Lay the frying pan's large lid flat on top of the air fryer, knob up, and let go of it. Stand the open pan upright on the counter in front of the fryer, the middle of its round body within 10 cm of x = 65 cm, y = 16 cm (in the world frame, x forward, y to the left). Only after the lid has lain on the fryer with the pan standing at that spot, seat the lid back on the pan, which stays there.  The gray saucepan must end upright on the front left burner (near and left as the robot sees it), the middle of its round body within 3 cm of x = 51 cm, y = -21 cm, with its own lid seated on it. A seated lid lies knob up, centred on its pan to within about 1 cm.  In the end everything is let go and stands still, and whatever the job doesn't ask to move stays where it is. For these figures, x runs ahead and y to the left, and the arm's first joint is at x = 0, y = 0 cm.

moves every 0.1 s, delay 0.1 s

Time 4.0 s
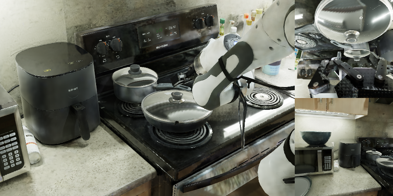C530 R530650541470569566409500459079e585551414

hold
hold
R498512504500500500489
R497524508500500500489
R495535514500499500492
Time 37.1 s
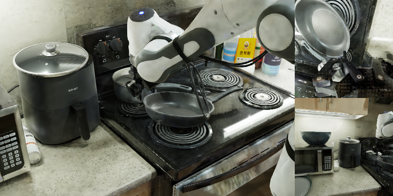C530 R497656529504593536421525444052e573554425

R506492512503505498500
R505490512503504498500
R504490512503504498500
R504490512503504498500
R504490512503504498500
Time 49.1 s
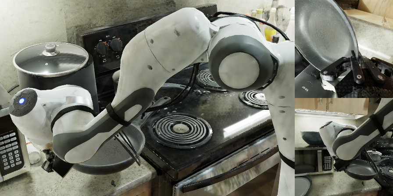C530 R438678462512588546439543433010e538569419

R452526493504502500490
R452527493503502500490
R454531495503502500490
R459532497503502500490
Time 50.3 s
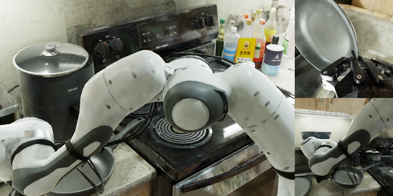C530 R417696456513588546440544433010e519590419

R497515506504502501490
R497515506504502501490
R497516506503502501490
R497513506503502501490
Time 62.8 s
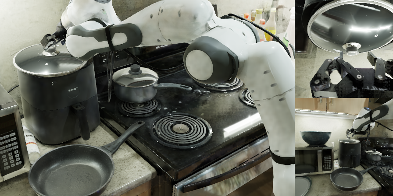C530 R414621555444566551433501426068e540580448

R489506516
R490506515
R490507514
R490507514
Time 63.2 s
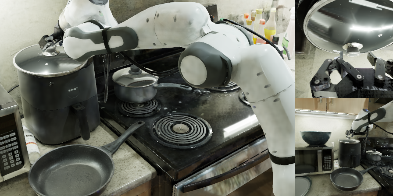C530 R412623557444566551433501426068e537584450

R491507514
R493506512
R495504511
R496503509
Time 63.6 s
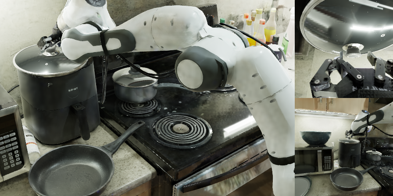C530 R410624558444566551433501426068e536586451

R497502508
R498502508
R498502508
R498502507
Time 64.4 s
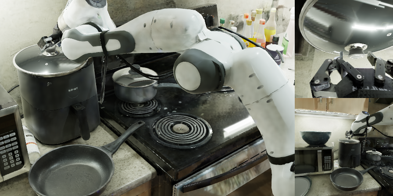C530 R410625561443565551433500426068e536589453

hold
hold
hold
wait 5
R502500499500500500460
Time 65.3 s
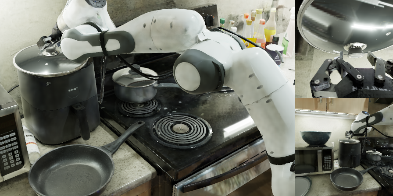C530 R409624561443565551433500425068e535589453

R502500499500500500460
R502500499500500500460
R502500499500500500460
R501500499500500500460
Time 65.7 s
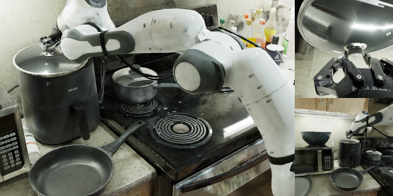C530 R409624561443565551433500425047e535589453

R501500499500500500460
R501500499500500500460
hold
hold
hold
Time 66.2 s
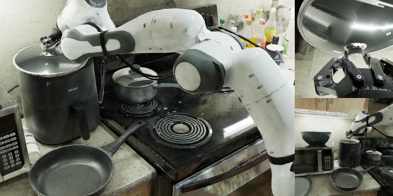C530 R410624561443565551433500425047e536589453

hold
R504491495
R507482491
R513479479501497500490
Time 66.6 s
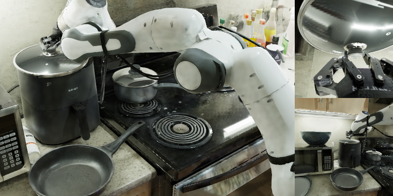C530 R410625560443565550433500425047e537587452

R517476469501494500490
R520477459501491501490
R523477454501489502490
R526480453501489502490
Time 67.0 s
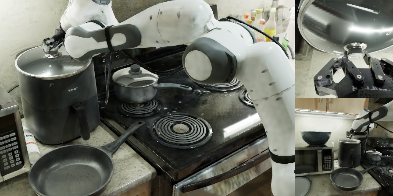C530 R414623550442567546439500421047e542578448

R528481453501489502490
R528482454501489502490
R528482455502489502490
R527481457502489502490
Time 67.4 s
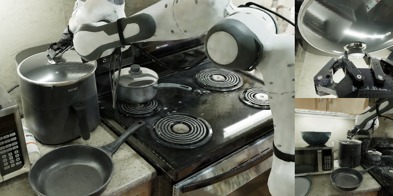C530 R421623536437569537449500414047e552568442

R527480459502490502490
R526479461502490503490
R525478463503490503490
R525477464503490503490
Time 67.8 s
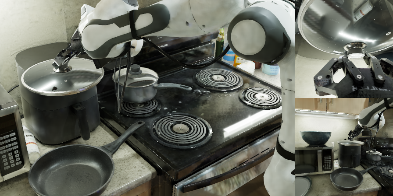C530 R427624523435570528459499409047e560561436

R524476465503491503490
R524476464503491503490
R523475463502491503490
R522475462502490502490
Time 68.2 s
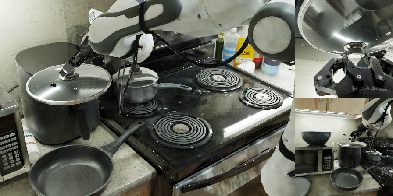C530 R434624510432570521470500405047e567556427

R522473463501490502490
R520473463501490502490
R519473463501490503490
R516479463501490503490
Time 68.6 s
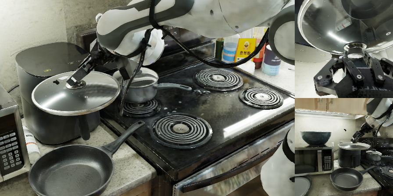C530 R442625495431571512482500402047e573553415

R514484463501489503490
R507494467501490504490
R501501470500491504490
R493509479500493505490
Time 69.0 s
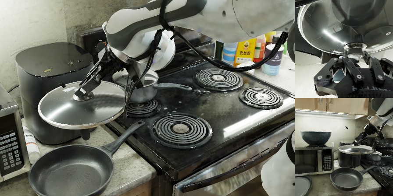C530 R448630483431572505493500400047e577552408

R487514486500494505490
R480516495500496506490
R474518503501497506490
R470520507501499506490
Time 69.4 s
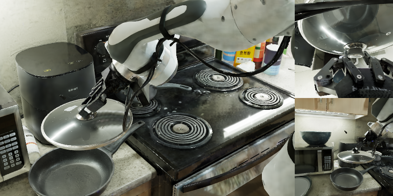C530 R450641477431573499499498400047e577552408

R467523509501499506490
R465524510500499506490
R464524510500499506490
R462523511500499506490
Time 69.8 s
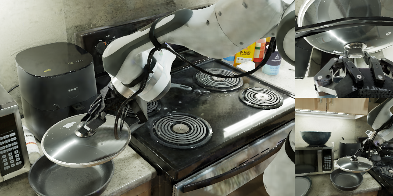C530 R448656475431573497503498400047e571553416

R459522512500500507490
R461508513501501507490
R461507513501501507490
R462504513501501507490
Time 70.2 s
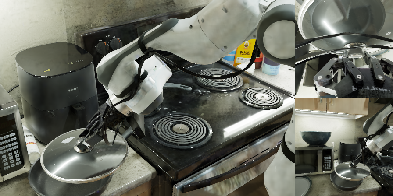C530 R446668474431572495505497400047e565556424

R462503512501501507490
R464497512500501506490
R465495513500501506490
R466493513500502506490
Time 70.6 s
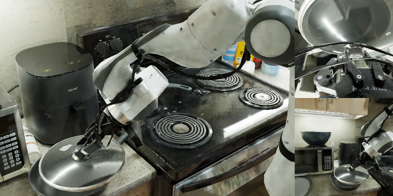C530 R444674474431572493506497400047e561558428

R467492513501502506490
R468491513501502506490
R468491512501502506490
R469490513501502506490
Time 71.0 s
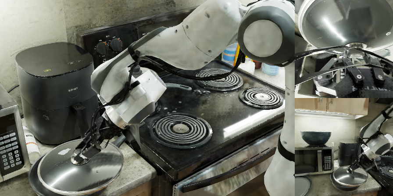C530 R443678474430572493507497400047e559560431

R469490513500502505490
R469490513500503505490
R470487513500503505490
R471484513501503505490
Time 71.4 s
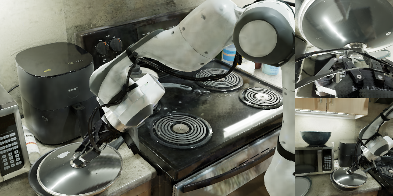C530 R442680473431572493507497400047e557561432

R471482513501503506490
R472481513501503506490
R472480513501503506490
R473481513501502505490
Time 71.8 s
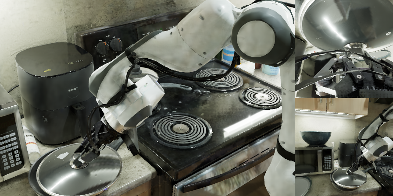C530 R441681474430571493507497400047e557562433

R474482512501502505490
R479484511500502504490
R485488508500501503490
R492493505
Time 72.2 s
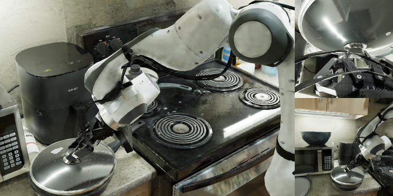C530 R435677476427569494506498400047e555563434

R498497502
hold
R503500499
R503500499
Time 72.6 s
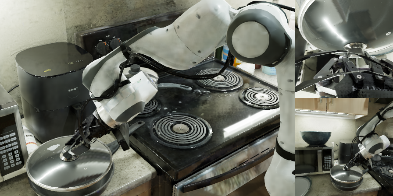C530 R434676477427568495505498400047e555563435

R503500499
R503500499
R503500499
R503500499
R503500499
R503500499
R502499500
R502498500
R501498500
R501498500
R501505500
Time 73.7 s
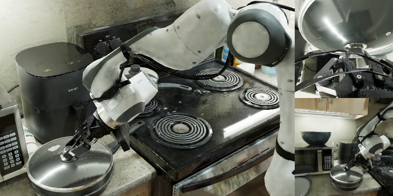C530 R435677477427568494505498400047e555563435

R501510500
R501511500
R499514500
R497515501
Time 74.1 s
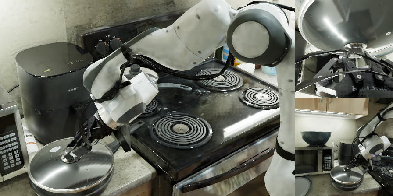C530 R436678476428569494505497400047e555563435

R496515501501500500490
R495516502
R495515502
R494513502
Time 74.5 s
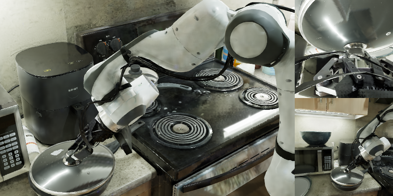C530 R437681476428569494505497400047e554564436

R493513503
R492512503
R491510503
R491508504
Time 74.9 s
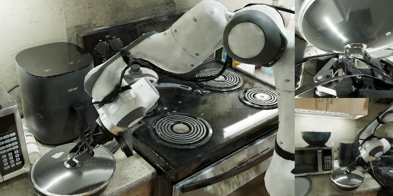C530 R437683476429570494506497400047e554564437

R490506504
R491507503
R491507503
R491506503
R492506503
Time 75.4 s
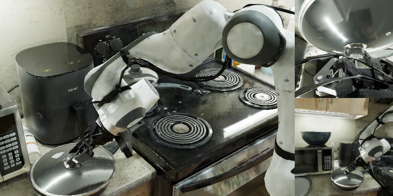C530 R436683476428569494505497400047e553565438

R494506502
R497504501
hold
hold
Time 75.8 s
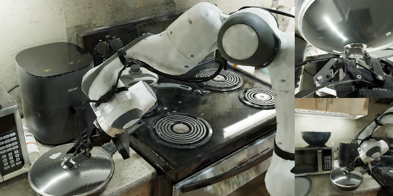C530 R434685477427569495505498400047e551566439

R502500500
R503500500
R503500500
R503500500
R502500500
R502500500
R502500500
R502500499
R502500500500500500522
R502500499500500500522
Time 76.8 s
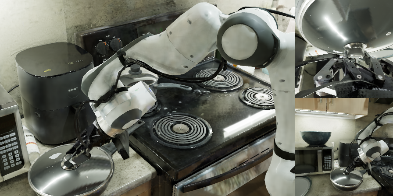C530 R434685477427569495505498400047e551566439

R502500499500500500522
R502500499500500500515
R502502497500500500505
R502503497
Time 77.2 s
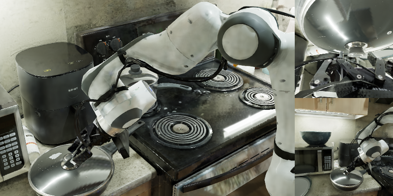C530 R434684477427568495505499400068e551566439

R502503497
R502502498
R501501498
hold
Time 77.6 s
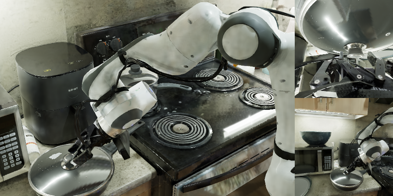C530 R435685477427569495505499400068e551566439

hold
hold
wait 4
R505487501
R510475501
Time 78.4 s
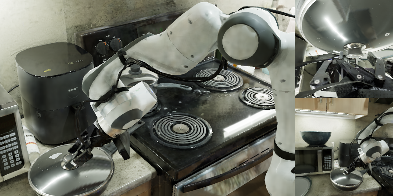C530 R435684477427569495505499400068e552566438

R515463501
R520455501
R526456505496502501500
R531459508493505502500
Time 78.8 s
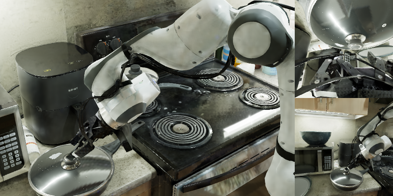C530 R438673478427568498503501400068e557561432

R536472517489509504500
R539482523486513506500
R539491528484516507500
R537495530484518508500
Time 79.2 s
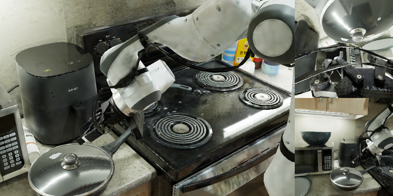C530 R448666485424565502491492401068e565557426

R535495531484518509500
R533494531484519510500
R532493531484519510500
R531492531484519511500
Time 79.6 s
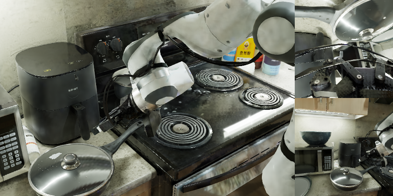C530 R459665496420559510472478406068e569555425

R531492531484519511500
R531492532484519511500
R531493532484519511500
R531492533484519511500
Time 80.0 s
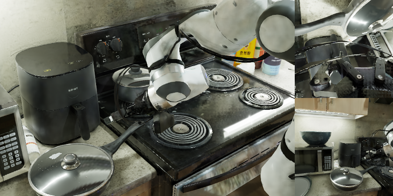C530 R469664506418554519457463418068e572554425

R531493533484519511500
R531492533484519511500
R531493533484519512500
R530493533484519512500
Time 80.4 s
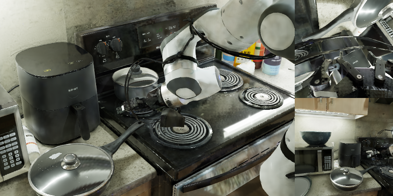C530 R479663516418550529445449434068e574554425

R530493534484519512500
R531493534485519512500
R531493534485520512500
R531493535485520512500
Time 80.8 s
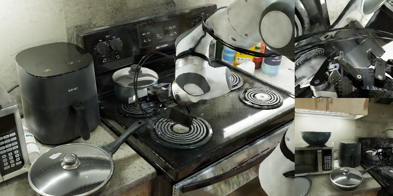C530 R489661527421547540439435454068e576554426

R530494535485520512500
R531494536485519511500
R531494538485520511500
R531494540485520511500
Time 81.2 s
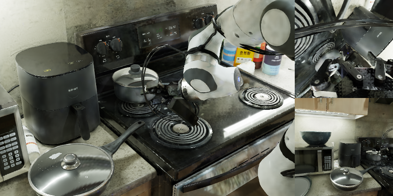C530 R499660536425544549439424476068e577554427

R531495542485521510500
R531497542485521510500
R531499543484521509500
R530501544484521509500
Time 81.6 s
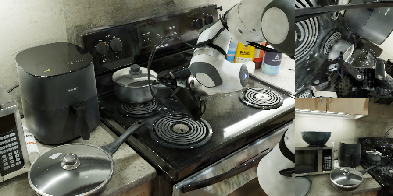C530 R509657545432544558444417498068e578554428

R528503543485520509500
R525504541487518508500
R521506536488515507500
R513507528491511505500
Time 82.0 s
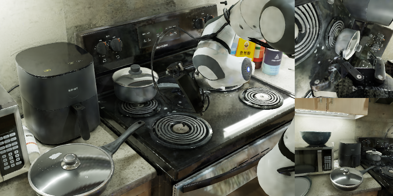C530 R518656554439547564452414517068e578555430

R510507525492509504500
R509506522493508504500
R509506522494507504500
R509506521494507503500
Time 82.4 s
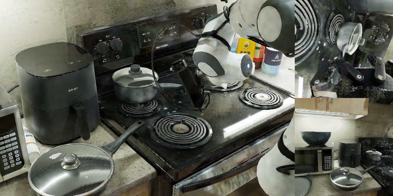C530 R521656558442548566457413525068e578555432

R509506520495506503500
R508507519495506502500
R507507518495505502500
R507507518495505502500
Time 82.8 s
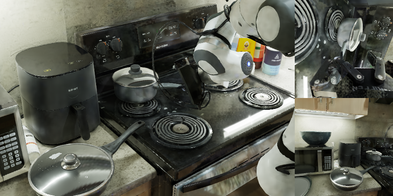C530 R523655561445549568460413530068e578556433

R505506516496504502500
R504507514496503501500
R502507512497502501500
R501507511
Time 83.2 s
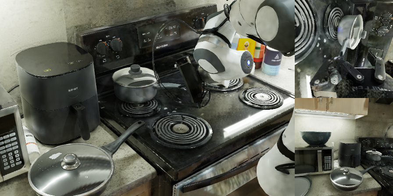C530 R525655562446549568462413533068e578556434

R501507511
R501507511
R501507510
R500506507
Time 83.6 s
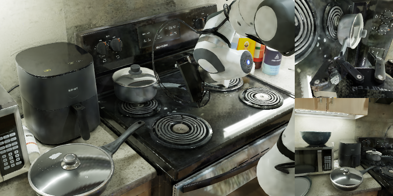C530 R525656564446550568463413534068e578556435

R499504503
R498501500
R498499498
R499497498
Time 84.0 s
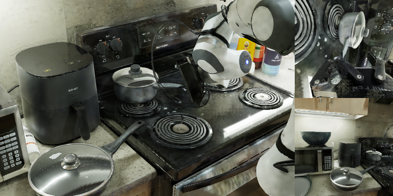C530 R525658565446550568463414535068e577557437

R500497498
R501498498
R501498498
R501498498
R501498498
R501498498
R501498498
R501499497
R500500497
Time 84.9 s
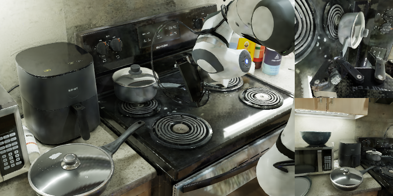C530 R525657565446550568463414535068e577557437

R500500497
R500501498
hold
hold
